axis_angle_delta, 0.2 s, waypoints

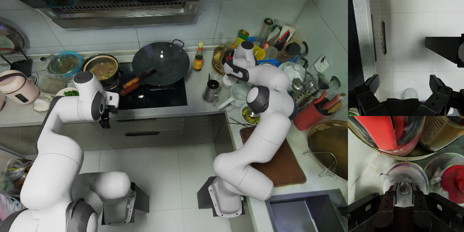R 748 -477 109, 20 -4 -98, -17 -98 0, 21. L 330 297 311, 1 1 -100, -100 1 -1, 85. Camera -145 -7 1173, 48 -3 -88, -7 -100 -1

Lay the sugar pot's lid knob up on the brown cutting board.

right position: 0.0 0.0 0.0; gripper: 0.0
